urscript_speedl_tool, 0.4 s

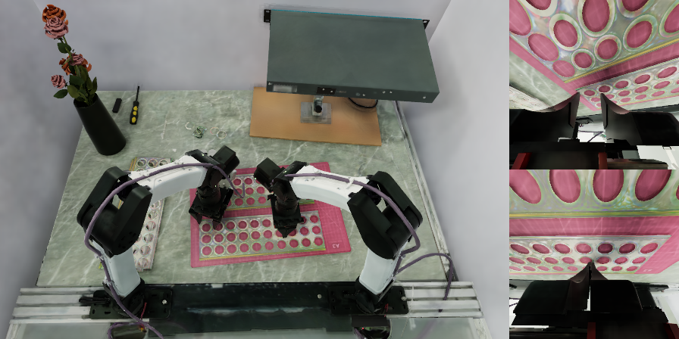R 100 930 359, 0 100 1, 100 0 10, 0. L -119 924 387, 1 100 1, 94 -1 -34, 43. Camera 949, 1 85 52, 100 -1 0

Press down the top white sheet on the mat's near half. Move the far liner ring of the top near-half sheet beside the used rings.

speedl(in_tool([0.001, 0.001, 0.000, 0.00, 0.01, 0.00]), a=5) # right
rq_move(255) # right
speedl(in_tool([0.002, 0.000, 0.002, 0.00, 0.00, 0.00]), a=5) # left
rq_move(125) # left
